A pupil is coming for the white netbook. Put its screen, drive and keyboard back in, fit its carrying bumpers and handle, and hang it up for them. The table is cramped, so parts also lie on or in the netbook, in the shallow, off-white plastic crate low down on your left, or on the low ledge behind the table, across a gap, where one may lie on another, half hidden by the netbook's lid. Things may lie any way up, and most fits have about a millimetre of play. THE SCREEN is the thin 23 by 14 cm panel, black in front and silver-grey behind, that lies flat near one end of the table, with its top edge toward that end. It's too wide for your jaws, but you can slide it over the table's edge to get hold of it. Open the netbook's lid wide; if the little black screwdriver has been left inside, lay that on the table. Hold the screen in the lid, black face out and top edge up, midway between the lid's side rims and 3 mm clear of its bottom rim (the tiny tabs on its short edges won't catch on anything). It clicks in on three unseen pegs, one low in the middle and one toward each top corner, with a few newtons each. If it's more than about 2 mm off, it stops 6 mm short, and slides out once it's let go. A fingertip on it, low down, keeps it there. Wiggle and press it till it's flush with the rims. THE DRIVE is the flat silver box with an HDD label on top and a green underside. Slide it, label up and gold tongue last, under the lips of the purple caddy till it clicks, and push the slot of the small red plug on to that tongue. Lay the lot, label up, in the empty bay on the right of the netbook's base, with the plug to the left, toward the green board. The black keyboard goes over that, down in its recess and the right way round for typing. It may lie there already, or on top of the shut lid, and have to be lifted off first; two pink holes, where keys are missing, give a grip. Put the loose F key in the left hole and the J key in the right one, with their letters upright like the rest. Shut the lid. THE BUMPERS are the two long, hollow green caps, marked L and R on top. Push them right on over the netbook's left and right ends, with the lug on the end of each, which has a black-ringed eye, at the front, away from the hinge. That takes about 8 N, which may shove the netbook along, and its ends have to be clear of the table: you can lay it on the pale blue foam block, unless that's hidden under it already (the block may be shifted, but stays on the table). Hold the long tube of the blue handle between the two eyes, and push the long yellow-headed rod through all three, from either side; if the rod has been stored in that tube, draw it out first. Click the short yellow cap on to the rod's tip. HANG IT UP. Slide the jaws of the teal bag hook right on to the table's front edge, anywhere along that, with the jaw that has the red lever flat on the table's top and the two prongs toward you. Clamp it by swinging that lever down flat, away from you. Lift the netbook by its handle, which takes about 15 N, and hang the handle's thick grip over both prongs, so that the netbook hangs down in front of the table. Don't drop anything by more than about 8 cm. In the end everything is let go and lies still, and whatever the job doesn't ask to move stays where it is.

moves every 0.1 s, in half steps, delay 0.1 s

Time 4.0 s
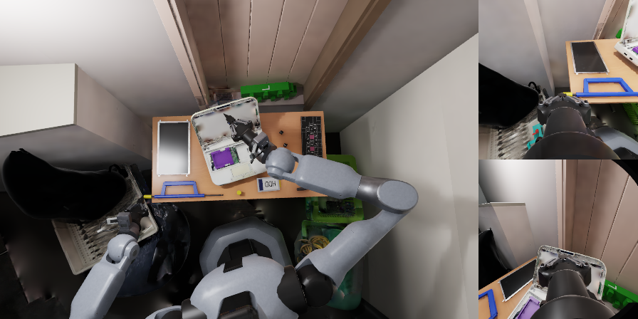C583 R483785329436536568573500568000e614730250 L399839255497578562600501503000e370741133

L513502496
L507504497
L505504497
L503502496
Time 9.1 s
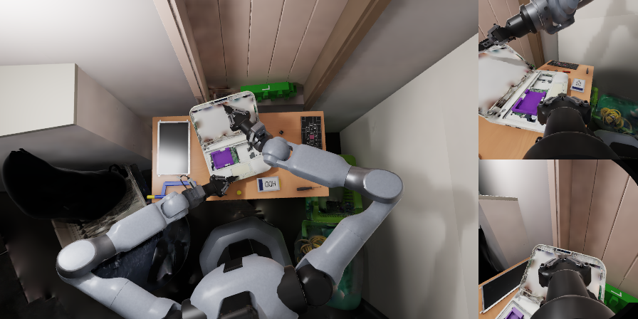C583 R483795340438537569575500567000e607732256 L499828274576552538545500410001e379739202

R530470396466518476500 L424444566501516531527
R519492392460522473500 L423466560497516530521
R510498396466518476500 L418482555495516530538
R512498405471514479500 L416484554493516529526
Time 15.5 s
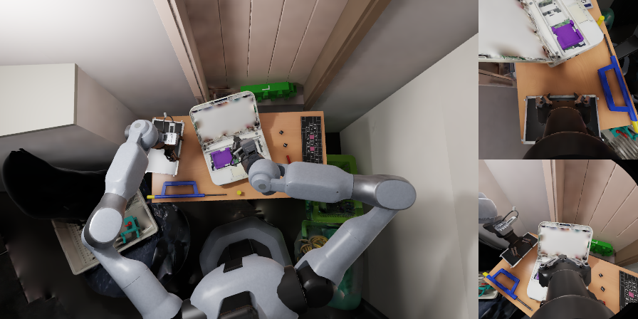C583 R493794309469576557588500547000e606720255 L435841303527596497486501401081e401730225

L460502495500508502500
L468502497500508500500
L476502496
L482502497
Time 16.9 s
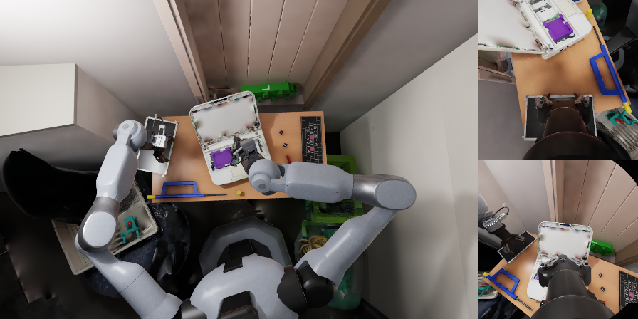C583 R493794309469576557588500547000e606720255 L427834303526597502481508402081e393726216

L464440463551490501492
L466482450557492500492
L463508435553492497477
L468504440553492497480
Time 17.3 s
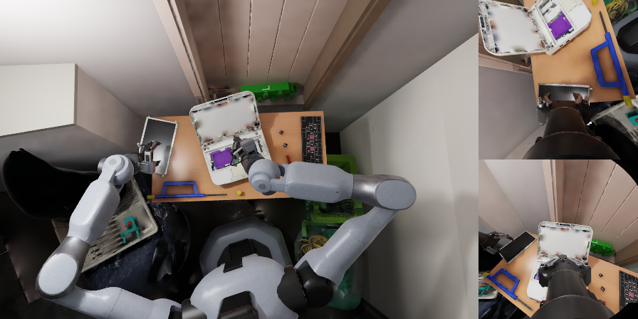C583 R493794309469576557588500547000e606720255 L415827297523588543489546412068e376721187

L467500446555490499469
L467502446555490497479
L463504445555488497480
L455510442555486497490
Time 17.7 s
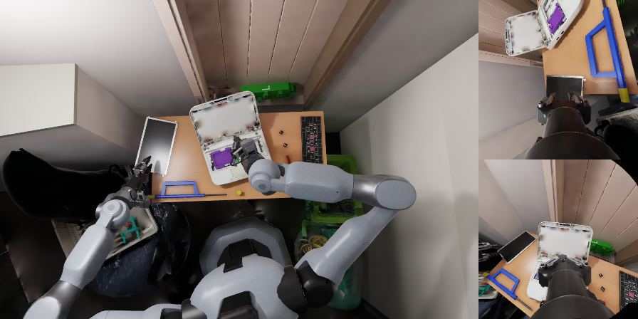C583 R493794309469576557588500547000e606720255 L407825290518565574494576435039e368730162

L455512442557488498494
L447516442557486498500
L442526445555486499500
L444536450555486501500
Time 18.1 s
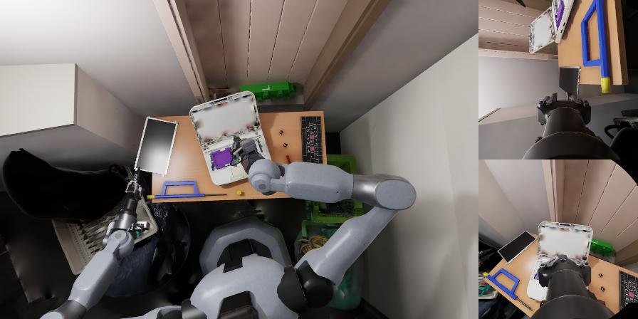C583 R493794309469576557588500547000e606720255 L397824280511525596499597475031e367741151

L467570480536490502500
L486598508520496501500
L501572518510500502500
L498546512504498503500e518534572
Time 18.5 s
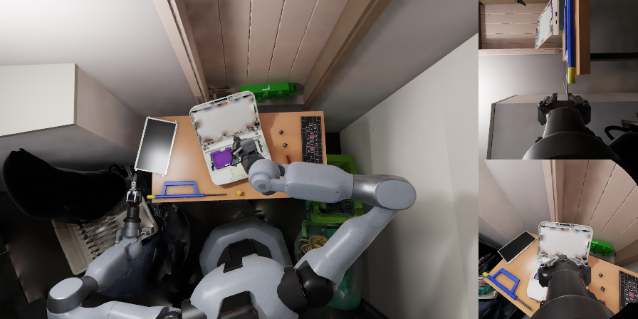C583 R493794309469576557588500547000e606720255 L391838278505501600500600499031e368753171

L497516508e512510547
L507504505
L497496504
L499496504
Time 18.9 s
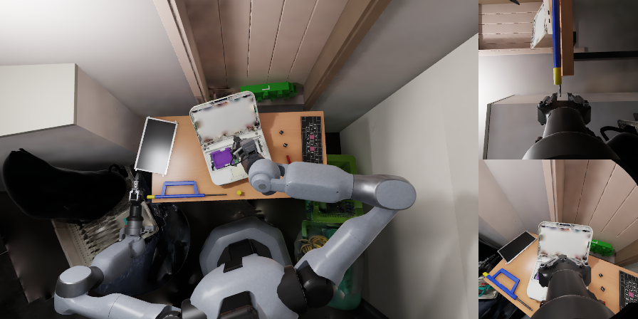C583 R493794309469576557588500547000e606720255 L391841279504501600499600499031e370756177

L497494504
L500494502
L500496502
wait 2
L500500510
L501500518
L502498537
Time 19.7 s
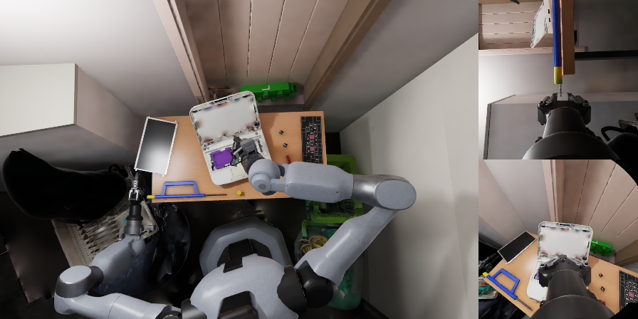C583 R493794309469576557588500547000e606720255 L391841280504500600499600500031e370756178

L501498551e514500547
L501496551e516498551
L505498543
L500500526
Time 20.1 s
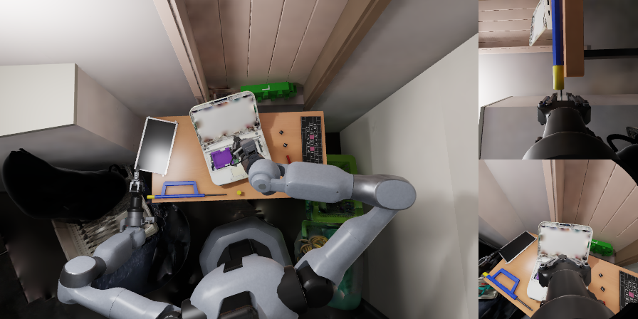C583 R493794309469576557588500547000e606720255 L391840289504500600499600500031e372756185

L501500518
L500498510
L501498506e506498513
L500500502500500498470e504498511
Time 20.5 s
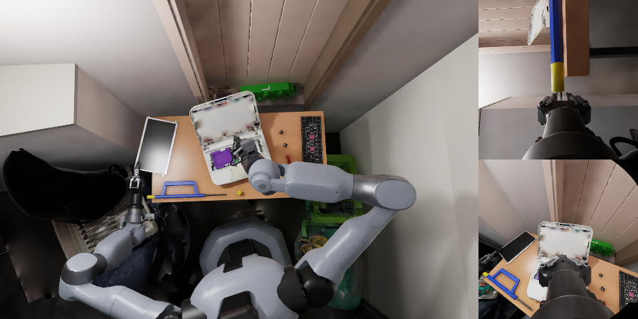C583 R493794309469576557588500547000e606720255 L391840291504500600499600500031e373757187

L502500500500500500470
L498502500500500500481
hold
hold
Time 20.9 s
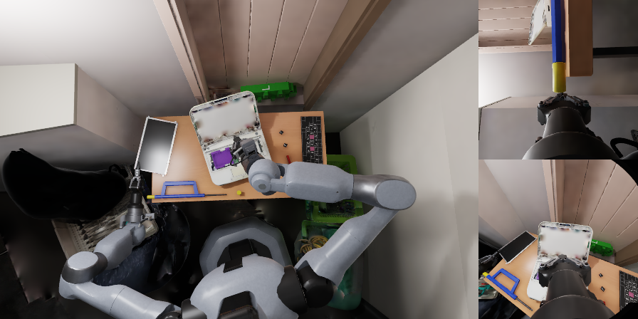C583 R493794309469576557588500547000e606720255 L391840292504500600500600500005e374756188

hold
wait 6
L500490498
L502480498502502502497
L506442499507508505497
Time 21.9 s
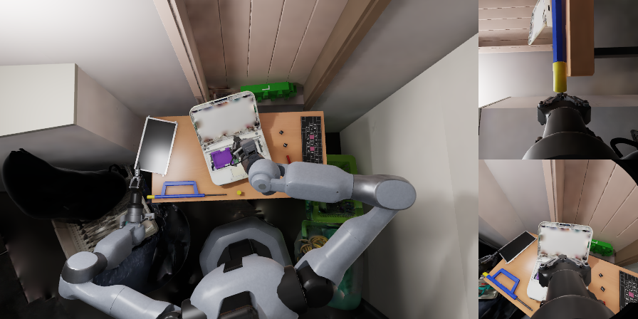C583 R493794309469576557588500547000e606720255 L391839291505500600499600500005e373754187

L508406501513514508497
L521372508524524512497
L537360508532532514497
L556368518536536516497
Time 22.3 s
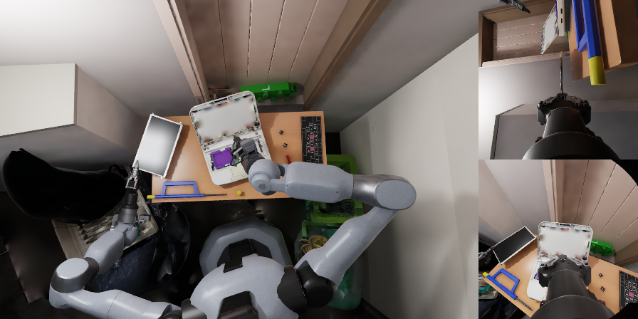C583 R493794309469576557588500547000e606720255 L396822291519490598493599511005e371747184

L567378526535536518497e497484495
L592408542528540523497e506496515
L602426554526542527497
L610448570524542535497
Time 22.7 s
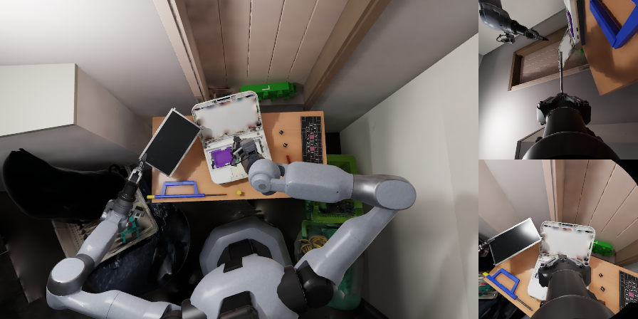C583 R493794309469576557588500547000e606720255 L416802298552476582484592536005e373744189

L605456583527540541497
L605458583529538542497e545502581
L608456579530538540497e550506576
L607458571529534531497
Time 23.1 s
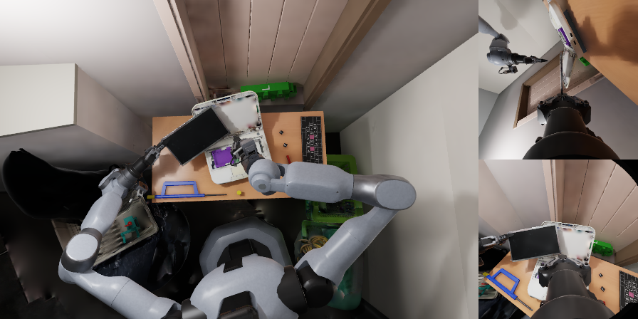C583 R493794309469576557588500547000e606720255 L436796311577482562474579555005e381743205

L613462564530532527497
L596486553525524521497
L579502546520518514497e562542555
L553514532513510508497e541542533
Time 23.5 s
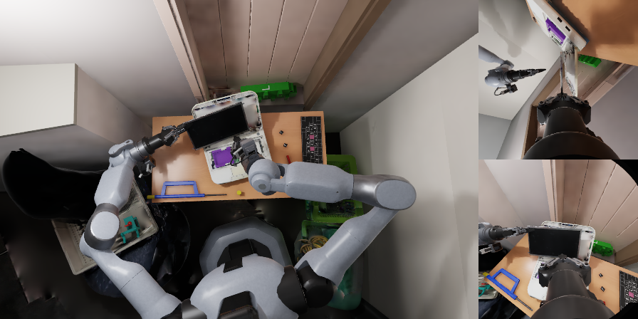C583 R493794309469576557588500547000e606720255 L458793323590488542474563574005e394746220

L536508526510504504497
L520502516508502503497
L513498508
L504494503
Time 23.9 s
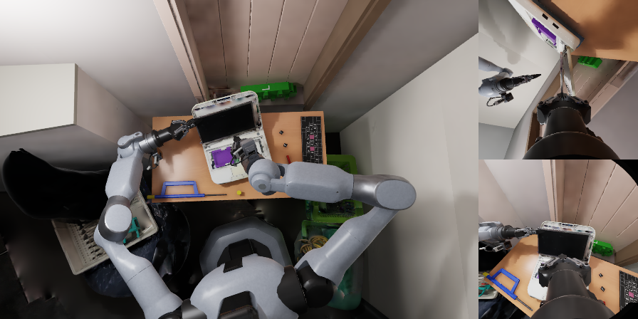C583 R493794309469576557588500547000e606720255 L465796327592489538475558578005e400752225

L502494500
L502492498
L502492498
L502492498
L500492500
L500494500
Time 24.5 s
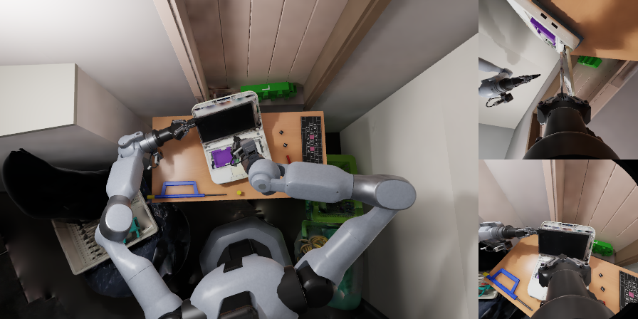C583 R493794309469576557588500547000e606720255 L465796327592489538475557578005e401752225

L500496500
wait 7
R499508508498502500500 L505494505500502500497
R498516514 L512490512500506500497
R497532528500504500500 L513492517500506502497
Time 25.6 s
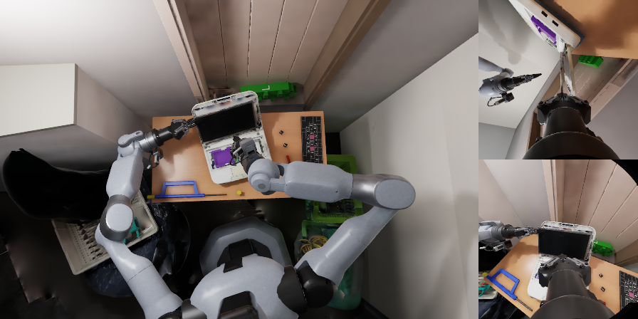C583 R493795310470576557588500547000e605720255 L466794328593489536476557579005e402752226

R496544538500506498500 L511498516
R496546536498506498500 L502506511
R494536534 L501512508e512528502
R498526524500504500500 L499512504e508526499
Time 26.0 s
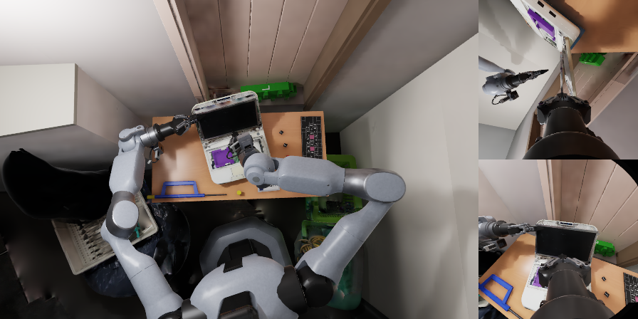C583 R492803317472576558590499544000e601722259 L468794330594490534477557579005e405754228

R499518516 L497504504
R501508506
R501504504 L498504502
R502500502
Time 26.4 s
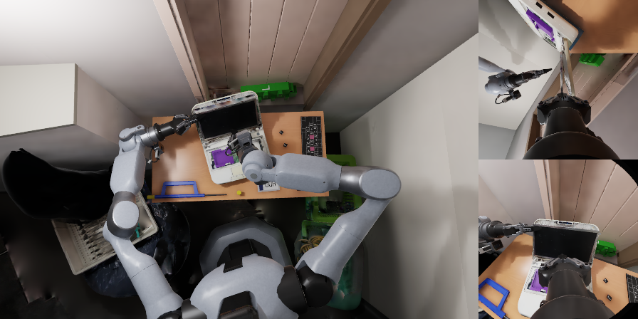C583 R491805319473576559590499543000e599723260 L467794331593490535477557579005e405756228

hold
hold
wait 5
R500508502 L500502502500502500497
R497514506 L501504504
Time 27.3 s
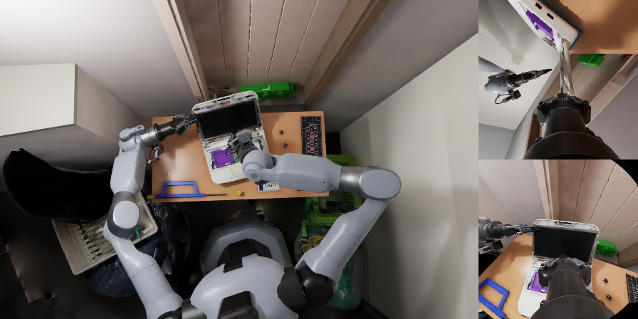C583 R492805319473576559590499543000e599723261 L467794331593490534478557579005e406756228

R494528509 L501506506
R490536510 L499506504
R492542511 L500502502
R492542513 L500500502
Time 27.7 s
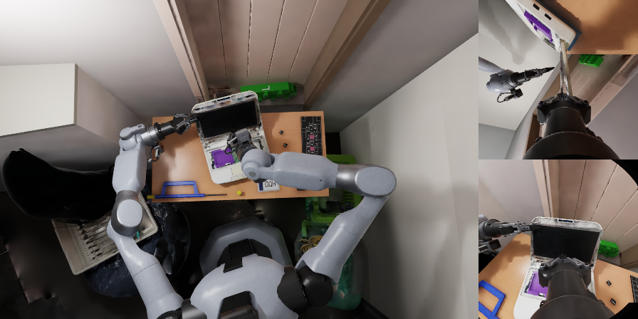C583 R490810321473576559590499543000e597725262 L468795332594490534477557579005e408758229

R494532511
R494522509
R495508505
R498502502 Le499510496
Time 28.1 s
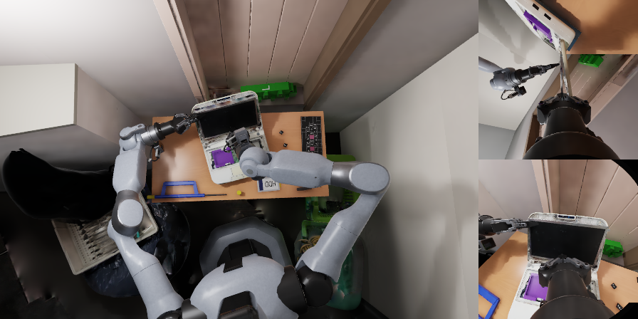C583 R490816323473576559590499543000e595727264 L467795332594490534477557579005e408758229

Le499510496
L496498501
hold
hold
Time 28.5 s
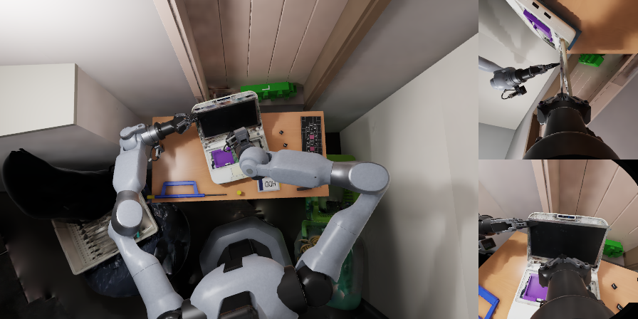C583 R489816324473576559590499543000e595727264 L468795332593489534478557579005e408759229

hold
R498504500
R498504500
hold
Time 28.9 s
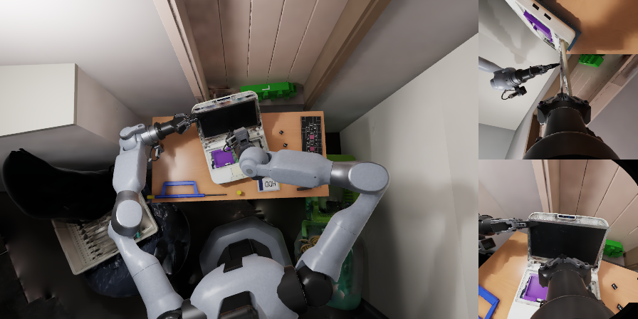C583 R489816323473576559590499543000e594727264 L468795332594490534478557579005e407759229

hold
R499504504
R499504504
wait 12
R502500500
hold
L500498498500502500514
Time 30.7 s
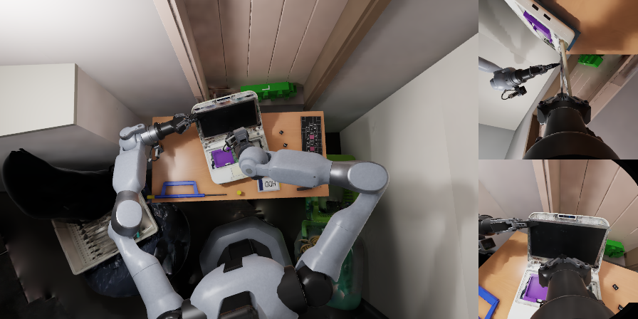C583 R489816324473576559590500543000e594727264 L467795332593490534477557579005e407759229

L501496496500502500509
L500502502500498502506
R502500502
R500502502 L487496506502496498500
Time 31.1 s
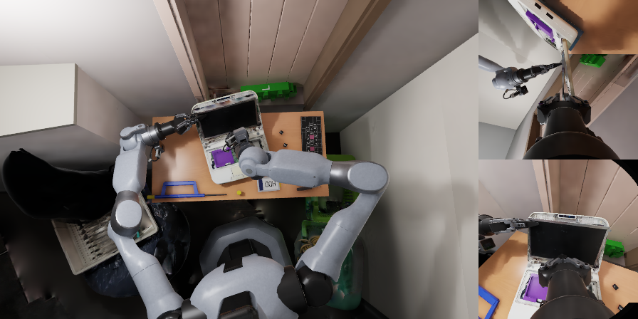C583 R489816324473576559590499543000e594727264 L468794331594489533479557579013e407759228

L478490512503492496500
L473490514503490494500
L474490512501490494500
R500502502 L476492512501490494500
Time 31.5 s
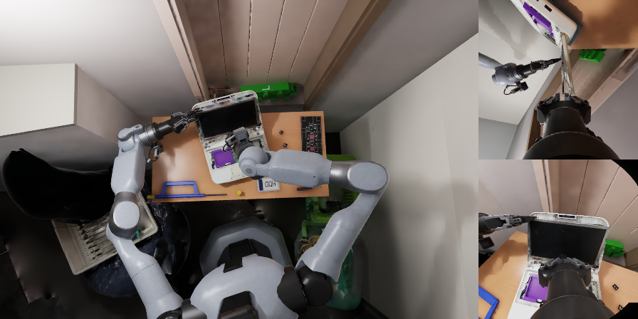C583 R489817324473576559590499543000e594727264 L465791333592484537478557579013e406759227

L474492512501490494500
L473496503501492496500
R500502500 L473500493
R500504500 L477502492
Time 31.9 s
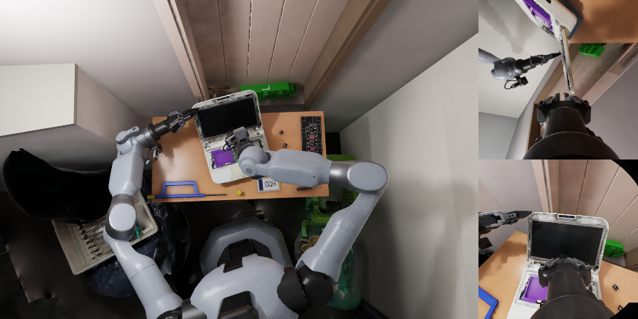C583 R489817324473576559590499543000e594727265 L460789333589480541477557578013e403759225

R500504502 L483500493
L490504496
L494506499
L496506501
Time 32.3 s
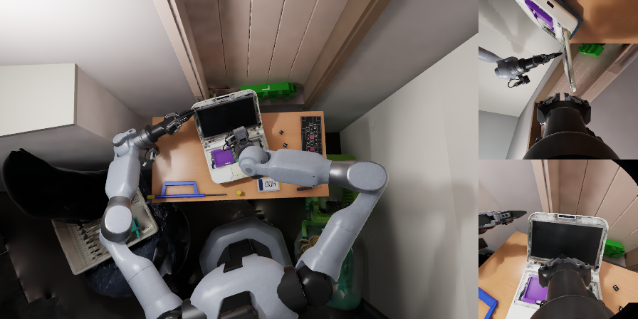C583 R489817325473576559590499543000e594727265 L458788332589479541477557579013e401758224

R500504500 L495508503
L495508503
L496508501
L498506502
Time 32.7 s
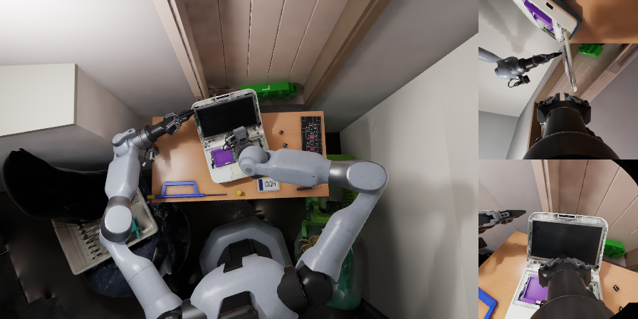C583 R489817325473576559590499543000e594727265 L458788332589480542476557578013e401758224

R498502500
hold
hold
R500500502
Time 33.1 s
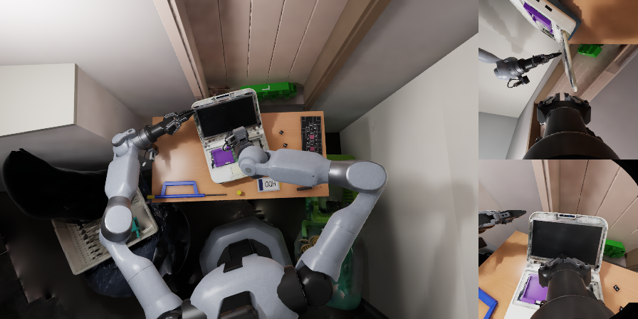C583 R489817325473576559590499543000e593727265 L457789332589481542475557578013e401758224

hold
R500502502
hold
hold
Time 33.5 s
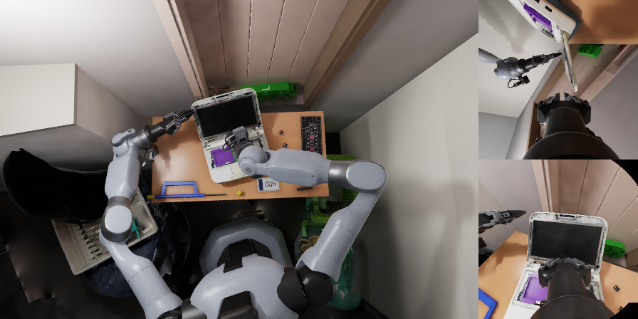C583 R489818325473576559590499543000e593728265 L457789333589481542475557578013e400758224

hold
hold
L499486482494498497500
L496472463491496494500
R500498498 L502466440472492487500
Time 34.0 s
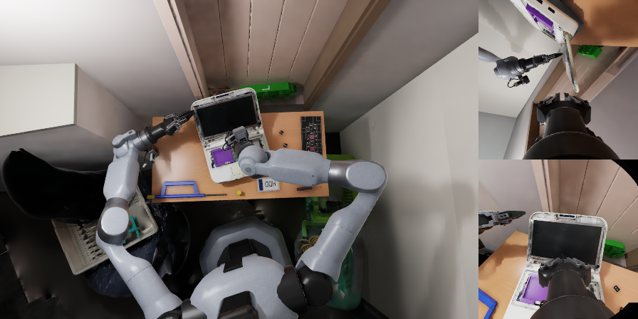C583 R489818325473576559590499543000e593728265 L457788331588481544475559576013e397755221

L519474426454490482500
L540496422445490478500
R500496498 L550514435441490478500
R501496496 L555526440441490478500
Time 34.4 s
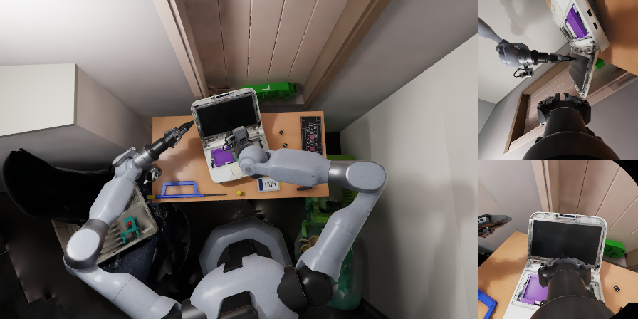C583 R488818325473576559590499543000e593728265 L460788319580490559477587544013e381741205

R501496496 L548524443443488480500
R502496498 L546524443443488480500
R502494500 L546522445443488478500
R504494503 L548522445443488480494
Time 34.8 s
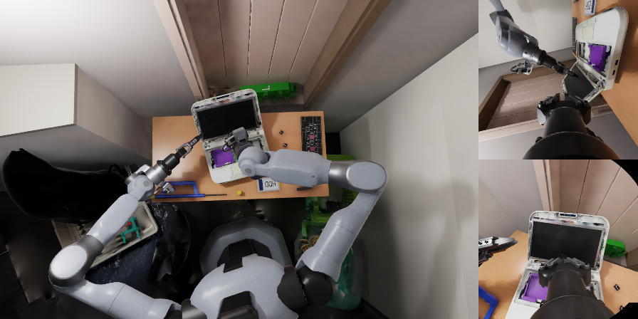C583 R488818324473577558590499543000e593727265 L467794311573505568487599507013e376736196

R502494502 L546524447443488480494
R502494502 L545520451443488480490
R502494502 L542522455443486480495
R502496502 L542518458445486480500e496496489
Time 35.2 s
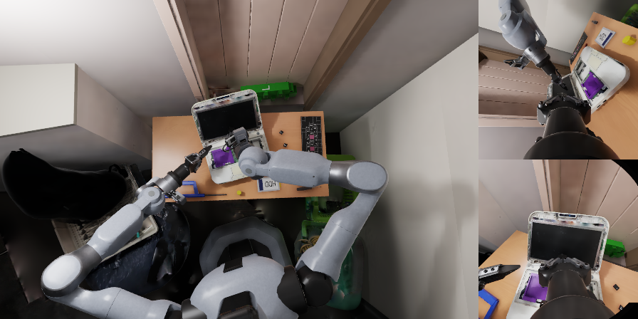C583 R489817324473576558590499543000e594727265 L476802300567528568505591458000e374732191

L542520458445488480500e499500496
L541520460445486480500
L541524460443486480500
L547520453445488480500
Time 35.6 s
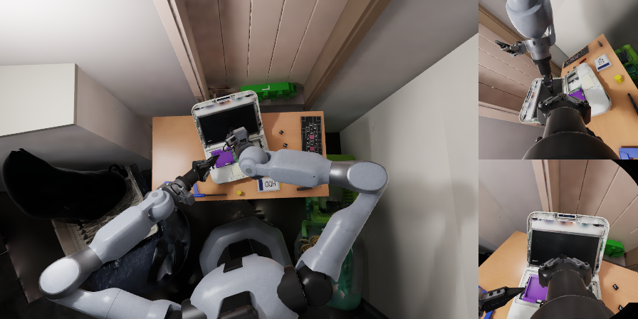C583 R489817324473576559590499543000e594727265 L482808293565545561521567429000e374732191

L543520451444486482500
L544522447444486482500
L544522447444488482500
L533536459452490484500
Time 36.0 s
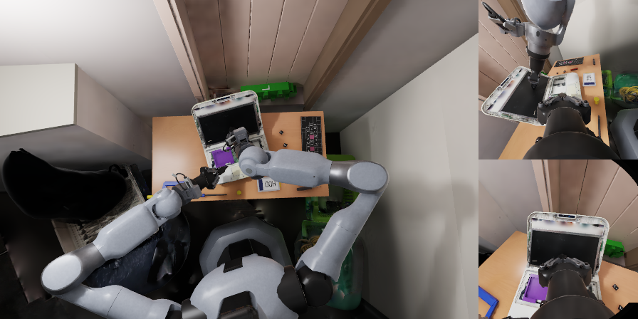C583 R489817324473576559590499543000e594727264 L490813282567559546536528411000e376731195

L522546475462490487500e508532524
L508546491473492491500
L504534499485496493500
L499518504494498497500
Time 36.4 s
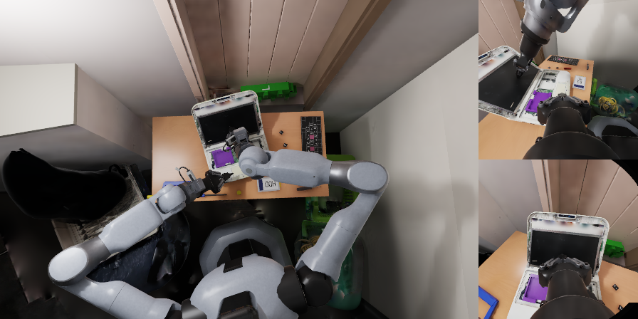C583 R489817324473576559590499543000e594727264 L494822277569563535543503410000e378735199

L500506500
hold
hold
R504484489498500502514 L489484494504502501500
R510466475498500500505 L476468488510502504500
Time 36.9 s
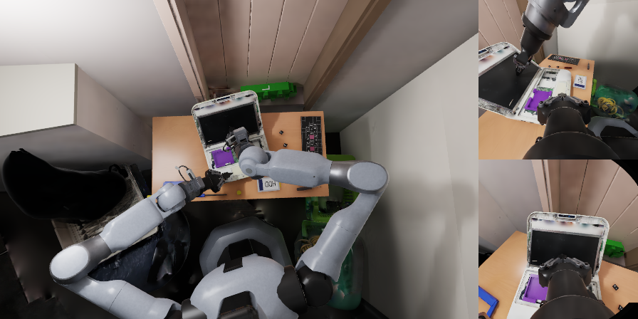C583 R489816324473577558590500543001e594727264 L494823277570563534543501410000e377736198

R507462483504480487508 L458448497527508509500
R499468492507460473500 L451442502543514511500
R499476506506456466513 L456458519551514513500
R497478516508456465510 L469476529552516515500
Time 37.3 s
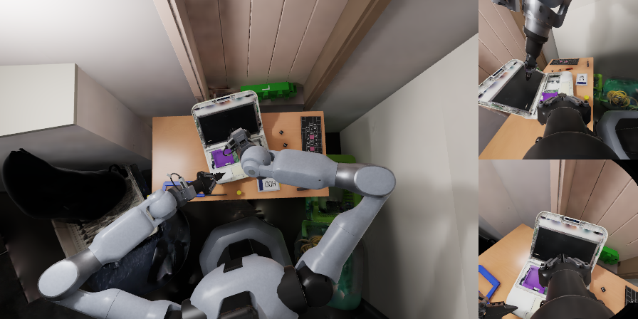C583 R490810321473580554577484562011e595720262 L484813279568557545534530411000e373733189

R497480518508454465516 L474484532552516515514
R497482516508454465511e453414492 L470486535555516513506
R497482516508456465516e424372479 L468490535552516515508
R504480521510456463511 L468494535552514515500
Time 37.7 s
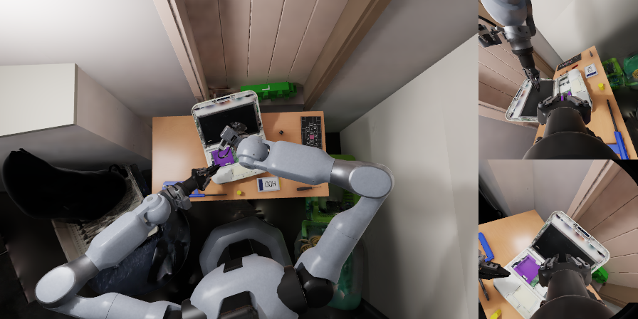C583 R489807322474583549549467581027e589710261 L480809285569546556519563425007e371734185

R508480524508456463517 L470488535553514513512
R505482519508456463512e423422475 L468492533550514515510
R501478520510454463516e420428470 L466490535552514515513
R503482519508454465511 L468490535554516515508e501532504
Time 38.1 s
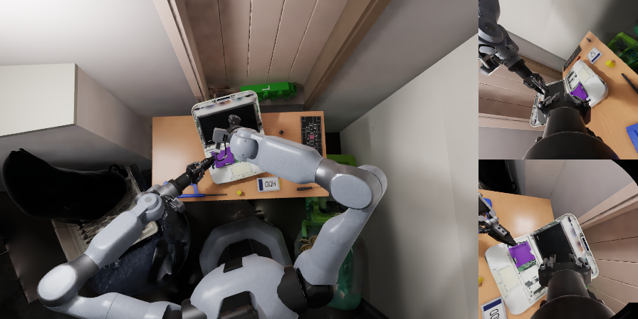C583 R489802325480586546504453588047e571690256 L474805293573527563501591459019e371738185

R502490523507464471512 L467494537552516515507e504532513
R498498526506472477507e426466481 L467490541553514513500
R496512522502484486505e435478489 L467488541554514515500
R502516527503496494500 L467490541554516515500
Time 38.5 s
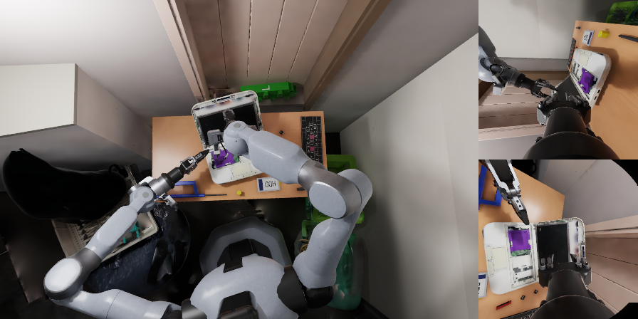C583 R488802329484588546479452585058e561684253 L470803298578513561489599494026e372743188

R504514515 L466488543554514515500
R499508504 L464488545554514515500
Re483492493 L466488543554514515500e532514562
Re481492493 L466488547554514515500e539512568
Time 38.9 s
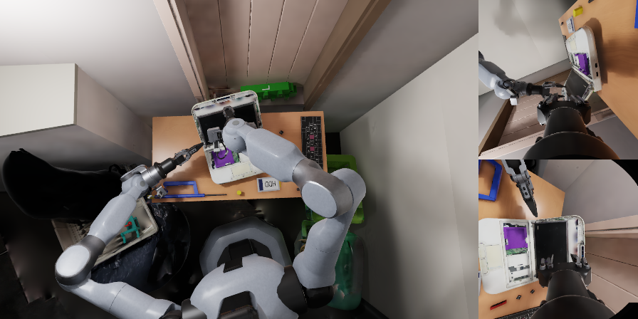C583 R488804331485588546477452585060e557683253 L464798306586496551480589540026e377748198

L467492541554516517500
L464492545554514517500
L471512550546510514500
L478528557539508511500
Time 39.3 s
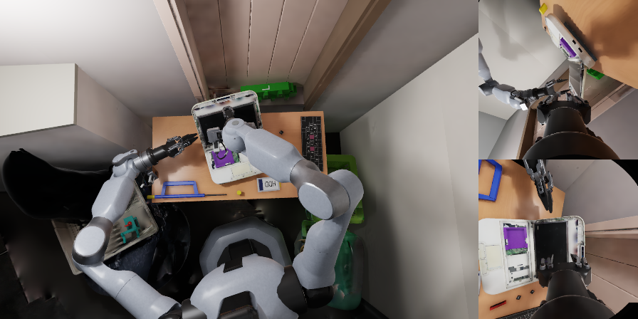C583 R488803331485587546477451584060e555683252 L459797313592489538478566572026e387754211

L486534546523504508500
L488528536513500506500
L489512518508500503500
L497504508
